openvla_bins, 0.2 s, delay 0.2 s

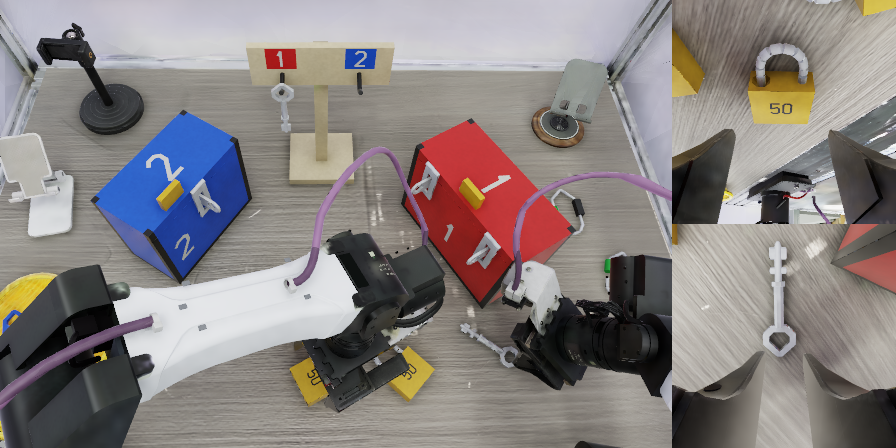R 260 172 683, -48 11 87, 58 -71 41, 29. L -23 187 650, -7 50 86, 50 77 -40, 78. Camera 720, 2 -48 -88

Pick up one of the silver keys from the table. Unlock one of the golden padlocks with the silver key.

128 128 128 128 128 127 88 129 128 128 128 129 129 230
